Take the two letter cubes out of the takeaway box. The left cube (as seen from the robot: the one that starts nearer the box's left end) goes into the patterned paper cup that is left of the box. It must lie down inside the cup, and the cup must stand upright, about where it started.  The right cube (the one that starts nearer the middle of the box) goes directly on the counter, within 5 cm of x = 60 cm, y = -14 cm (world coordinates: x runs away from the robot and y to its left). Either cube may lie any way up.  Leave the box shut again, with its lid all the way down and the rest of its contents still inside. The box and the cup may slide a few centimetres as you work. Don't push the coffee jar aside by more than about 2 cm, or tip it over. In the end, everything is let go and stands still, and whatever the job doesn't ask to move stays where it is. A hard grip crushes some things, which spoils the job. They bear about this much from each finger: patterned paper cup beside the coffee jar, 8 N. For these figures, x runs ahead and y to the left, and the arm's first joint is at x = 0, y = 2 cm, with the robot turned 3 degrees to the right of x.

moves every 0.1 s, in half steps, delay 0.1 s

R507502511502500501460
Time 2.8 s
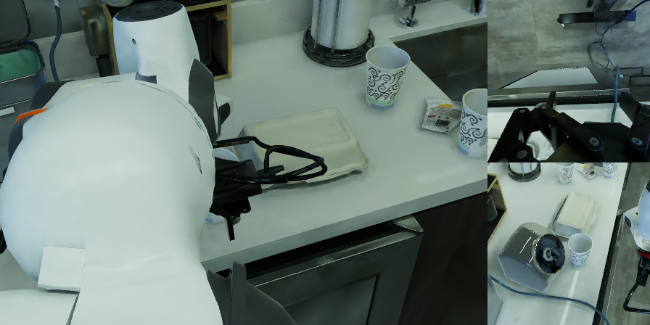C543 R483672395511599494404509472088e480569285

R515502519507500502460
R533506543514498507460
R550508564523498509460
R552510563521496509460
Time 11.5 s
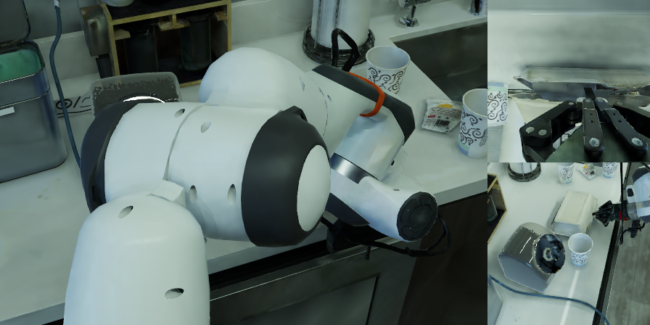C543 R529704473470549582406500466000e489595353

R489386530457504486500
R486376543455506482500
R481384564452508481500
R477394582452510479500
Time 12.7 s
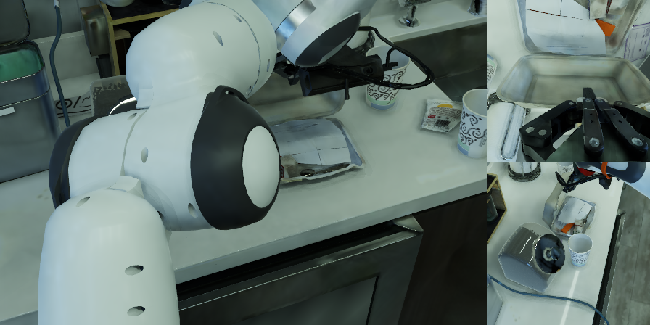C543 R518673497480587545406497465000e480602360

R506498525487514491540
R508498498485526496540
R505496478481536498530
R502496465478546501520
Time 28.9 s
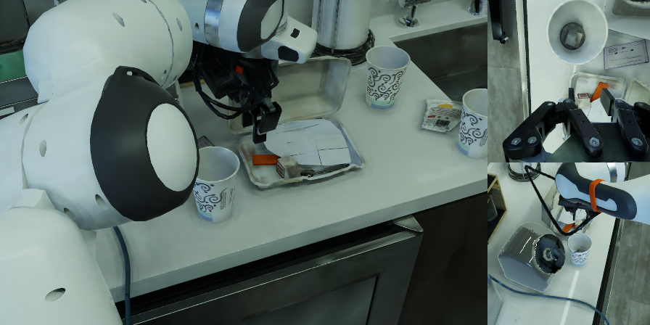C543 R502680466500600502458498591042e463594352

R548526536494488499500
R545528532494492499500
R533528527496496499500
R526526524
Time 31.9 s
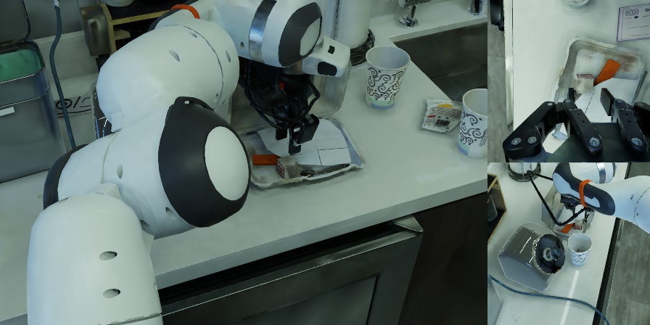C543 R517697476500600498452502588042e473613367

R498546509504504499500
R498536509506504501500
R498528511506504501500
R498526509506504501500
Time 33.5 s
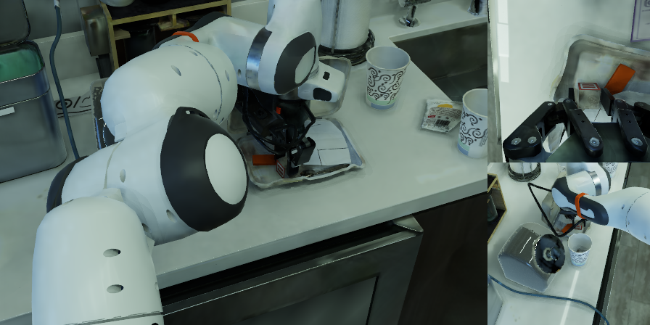C543 R517709477501600497452503588042e473618369

R496504501
R496498499
R495494495
R495490495
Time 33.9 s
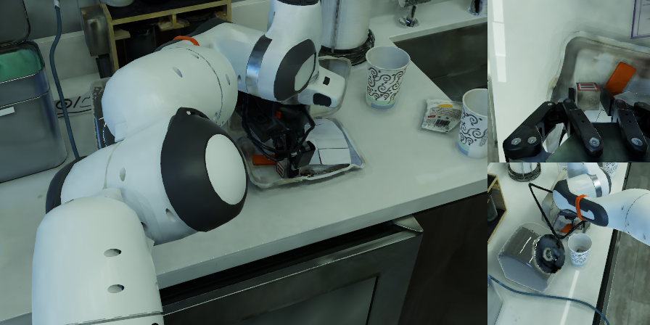C543 R517711478501600499453501588042e473618369

R495490495
R495494497
hold
hold
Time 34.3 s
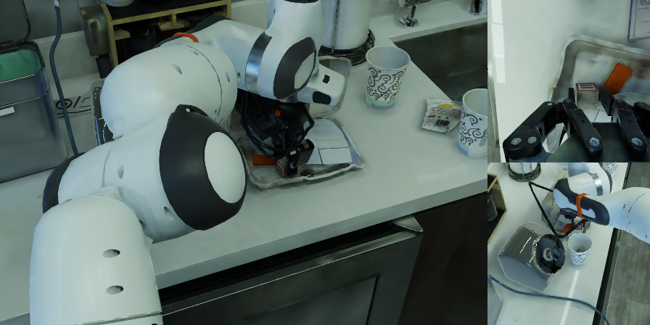C543 R516709477500600500454500589042e472617368

R502504500
R504502501
R504502501
R504500501
R504500501
R504500501
R504500501
R504500501
R504500501
R504502501
R504500501
hold
R502502501500500500460
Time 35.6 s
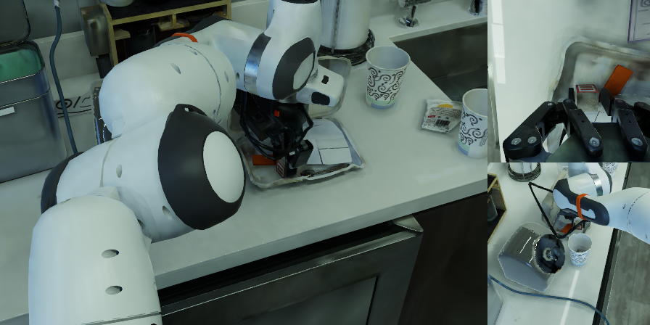C543 R516709477500600500454500589042e472616368

R502502501498500500460
R502502501498500500460
R502502501498500500471
R502502501498500500471
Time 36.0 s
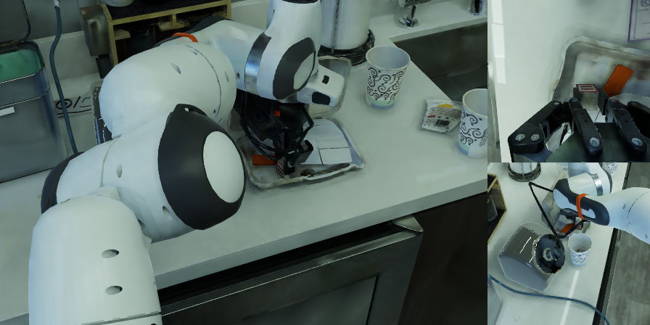C543 R516709477500600500454500589029e472616368

R500502502498498500471
hold
hold
hold
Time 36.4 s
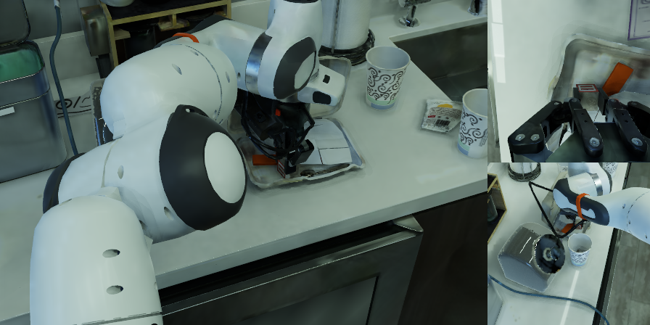C543 R516709477500600500454500589029e473617368

hold
R497490497
R497480497
R495448497
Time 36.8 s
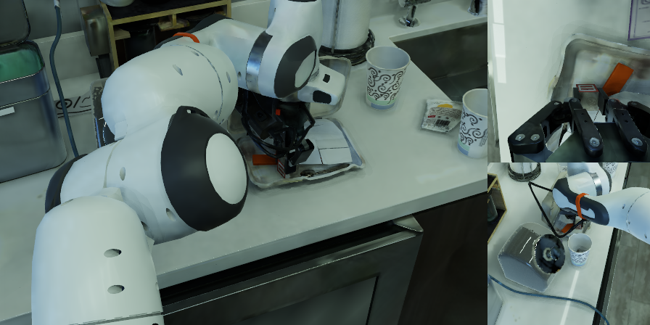C543 R516709477500600499453501588029e473617368

R495418497
R488384493
R480358486
R473358480
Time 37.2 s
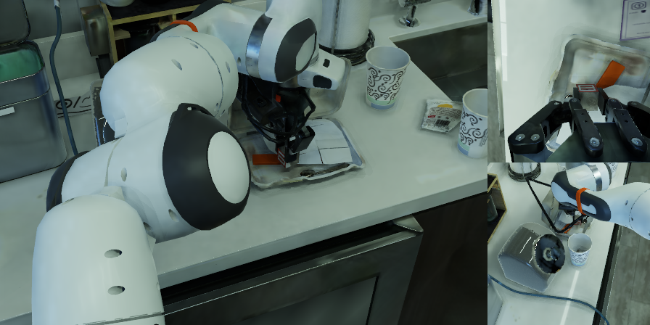C543 R516700478501600499452502588029e474615367

R465366475
R467400475
R472430478
R479462480
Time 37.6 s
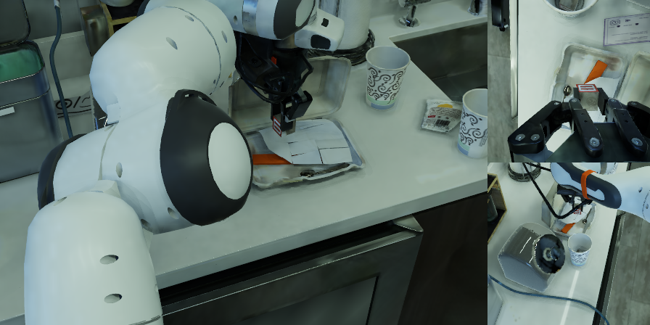C543 R513682477500600500452500588029e474608364

R486482485
R490492486
R492494485
R493494487
R493494487
R491494488
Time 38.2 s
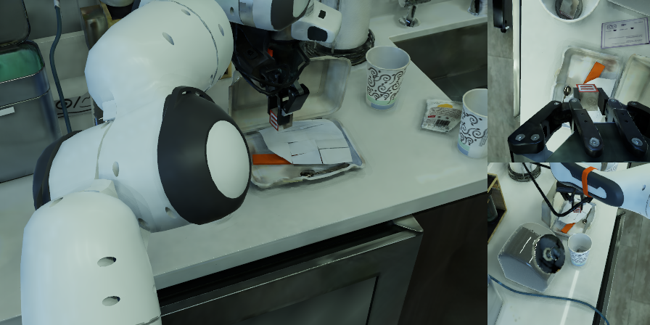C543 R512679476500600499452501588029e473607363

R491494488
R493494489
R499496494
hold
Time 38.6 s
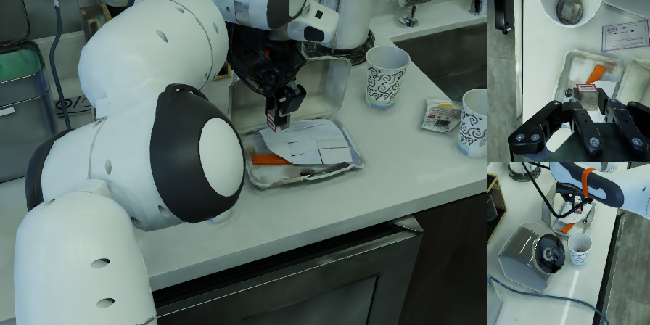C543 R511679475500600499453501588029e472605362

hold
R501502504
R501502506
R502502508
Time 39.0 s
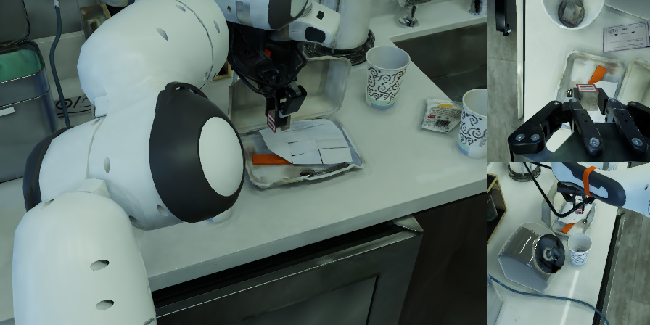C543 R511678474499600498453501588029e472604361

R502500508
R502500508
R501502506
R499502506
R499502504
hold
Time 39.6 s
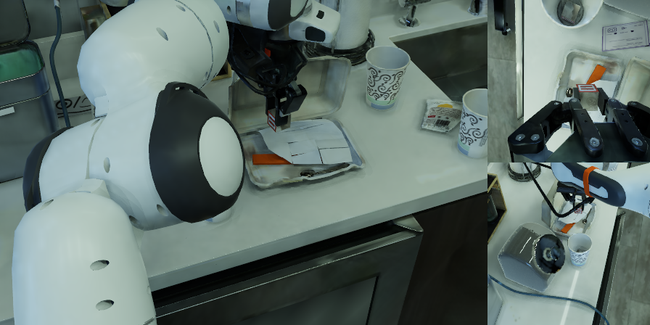C543 R511678474500600499453501588029e472604361

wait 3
R490500494501496498490
R480500486501492498490
R455500466503482497490
R433496446504474499490
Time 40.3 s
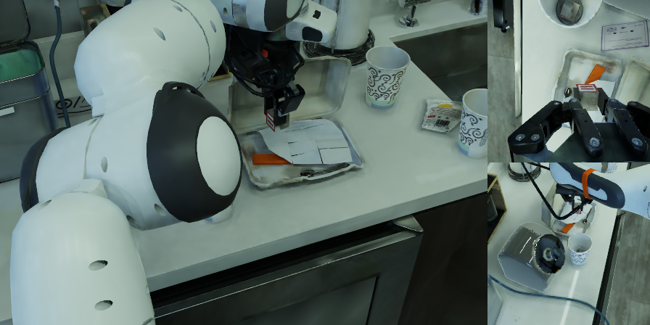C543 R510679475502600500451501587029e471603361

R425492436504472499490
R420488423504470501490
R420488416504468501490
R421490412505466503490
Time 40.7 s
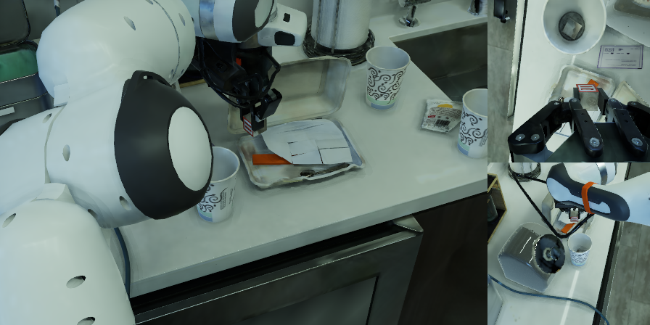C543 R499679470505600503440501580029e464596354

R442494423503474503490
R442494423503474503490
R442494423502472501490
R434492421504470501490
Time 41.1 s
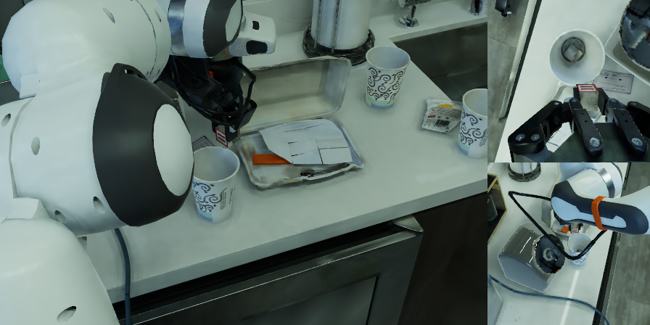C543 R488678462506600505429501570029e461587344

R447492433505476503490
R442490432505476503490
R444490431505474503490
R437490427504470501490
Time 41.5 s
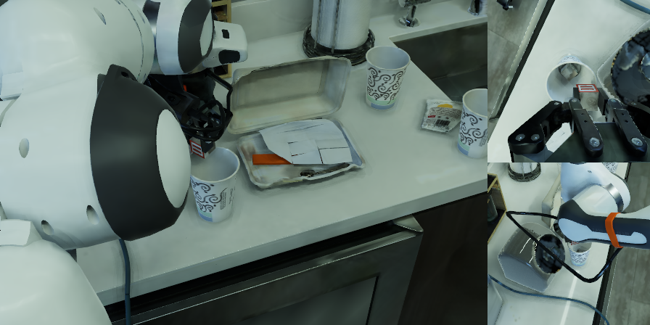C543 R478678455507600507420501560029e462580335

R450492438505476503490
R446494437505474503490
R443498436505472503490
R438500431506468501490
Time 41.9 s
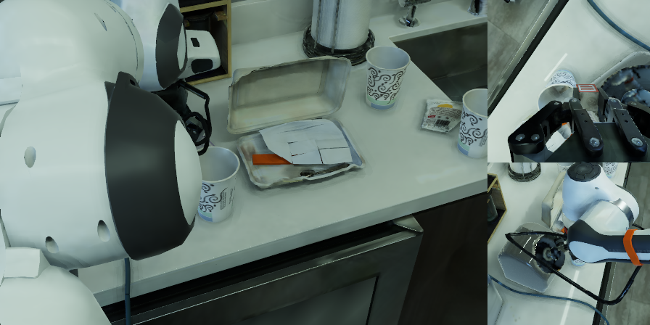C543 R469677447507599510413501549029e464576326

R437520435506468501490
R443542442505472503490
R458548453503478503490
R483566471502488501490
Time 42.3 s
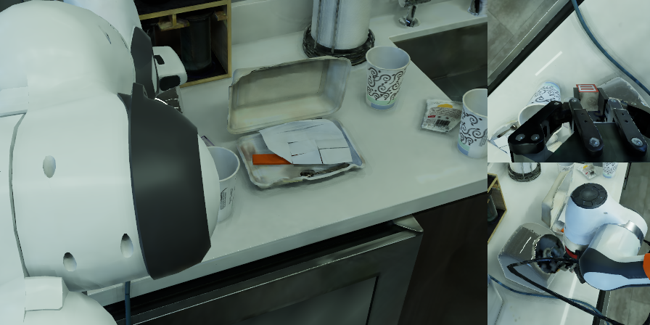C543 R457681440506599514406501534029e467573321

R502578489502494501490
R511588502
R514574507
R516580515
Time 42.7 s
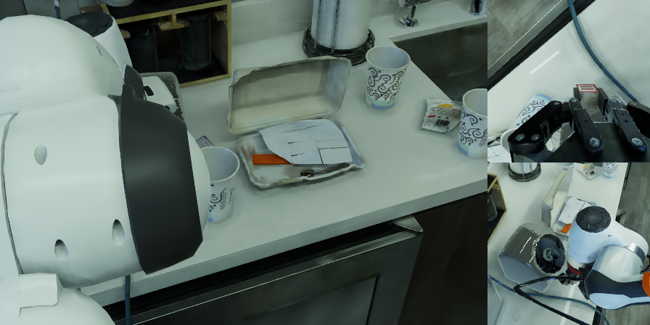C543 R454691437506599515404501529029e465574322

R519584520
R522572522
R523562519
R521550520
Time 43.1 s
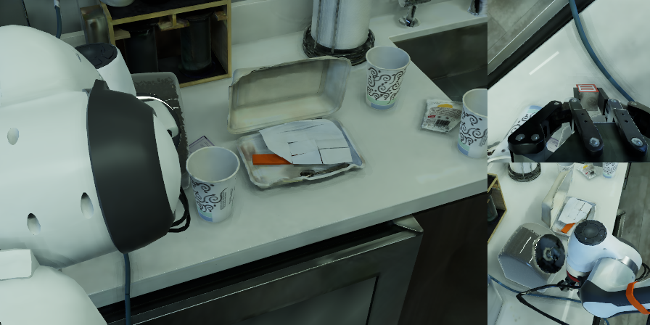C543 R454701437506599515404501528029e460576327

R517536519
R516528517499504504490
R516520517499504504490
R517514519501504504490
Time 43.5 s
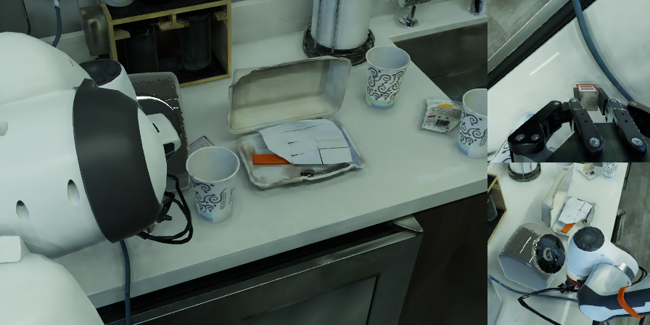C543 R455708438506599515404502528029e457579330

R515508519501506504514
R515506519501506504513
R514504517501504504513
R514502517500504502507
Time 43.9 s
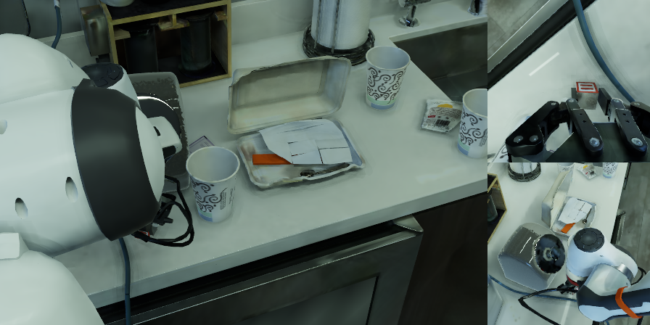C543 R455709438506599515404501528039e457579331

R514502517
R514502517
R513504513
R511504510
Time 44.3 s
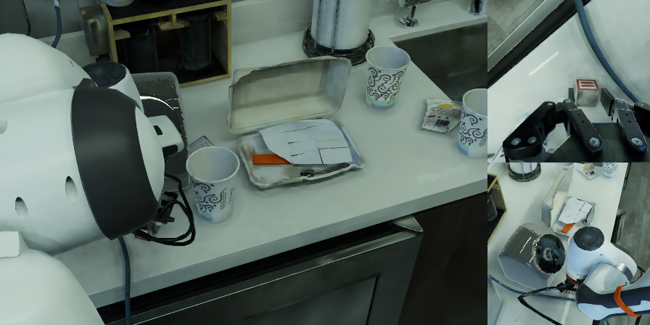C543 R456709439505599515404501529042e457580332

R505502505
hold
hold
R497486495
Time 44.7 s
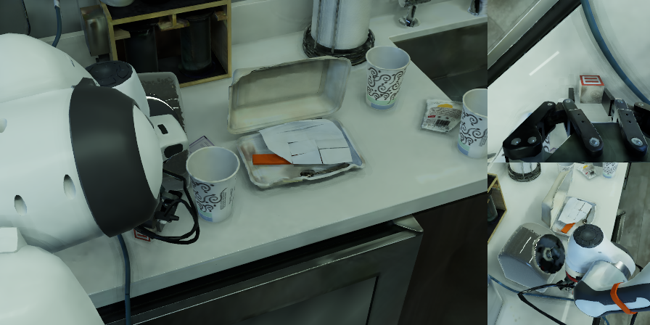C543 R457710441506599515405501530042e457581333

R496474491
R499438486500496500500
R503404479502494500500
R512368472503488497500
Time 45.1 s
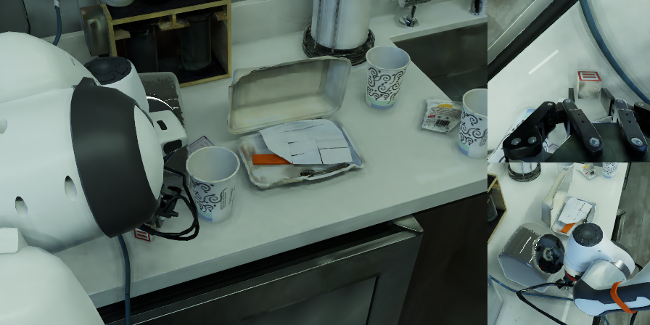C543 R457707442505598517404500529042e458580332

R518344465507484496500
R528338471509482496500
R538344477511480495500
R554370501511478493460
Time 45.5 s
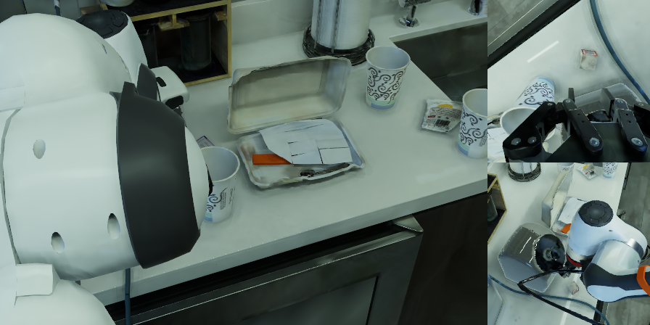C543 R459689443506597521402502520042e465574323

R568392527512472491460
R575430546510474489460
R578458557509476487471
R571476563507480488481
